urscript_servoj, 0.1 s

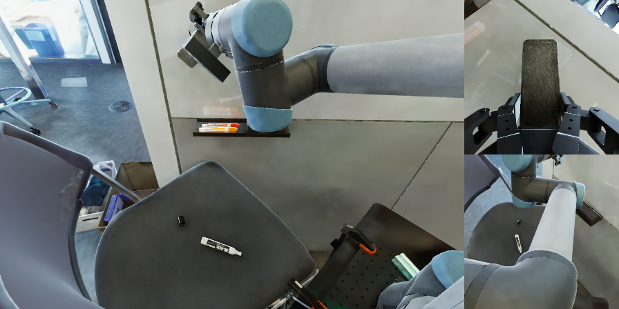R joints -181 -88 110 -181 -108 -124, 635 47 435, 88 -32 -35, 47 52 71, 47. Camera 129 414 648, 55 -48 -68, -65 -76 0
servoj([-3.1587, -1.5333, 1.9159, -3.1511, -1.8847, -2.1604])
rq_move(113)

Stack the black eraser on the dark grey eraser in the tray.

servoj([-3.1863, -1.5353, 1.9241, -3.1257, -1.8481, -2.1181])
rq_move(232)
